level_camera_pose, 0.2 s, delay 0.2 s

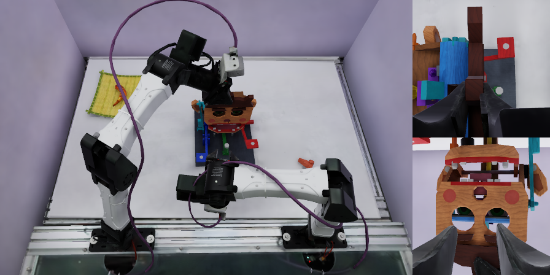R 59 746 358, 12 71 70, -99 3 14, 34. L 74 659 497, 86 51 4, 5 1 -100, 12. Camera 954, 1 87 49, 100 -1 0
R515687339512571570401503514034 L519665374586551504505501400012

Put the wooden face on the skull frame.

L519665375586551504505501400000
